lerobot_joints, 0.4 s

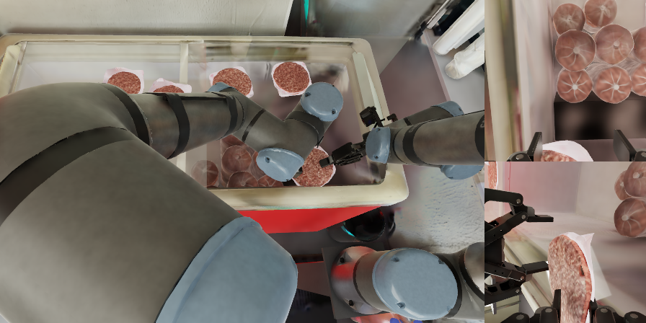R joints -99 -107 -142 -45 142 -30, 301 -269 4, -12 82 -56, 8 -56 -83, 26. L joints -132 -116 -111 -42 90 -129, 328 -165 -19, 1 0 -100, 100 -5 1, 70. Camera 56 41 722, 35 -10 -93, -10 -99 7
{"right_j1.pos": -99.0, "right_j2.pos": -107.5, "right_j3.pos": -141.6, "right_j4.pos": -44.9, "right_j5.pos": 141.9, "right_j6.pos": -29.8, "right_grip.pos": 29, "left_j1.pos": -131.6, "left_j2.pos": -116.4, "left_j3.pos": -111.5, "left_j4.pos": -41.5, "left_j5.pos": 90.4, "left_j6.pos": -128.9, "left_grip.pos": 80}

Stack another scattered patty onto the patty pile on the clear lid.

{"right_j1.pos": -99.4, "right_j2.pos": -109.4, "right_j3.pos": -140.9, "right_j4.pos": -48.9, "right_j5.pos": 146.2, "right_j6.pos": -34.2, "right_grip.pos": 30, "left_j1.pos": -131.6, "left_j2.pos": -116.4, "left_j3.pos": -111.4, "left_j4.pos": -41.6, "left_j5.pos": 90.4, "left_j6.pos": -128.9, "left_grip.pos": 80}
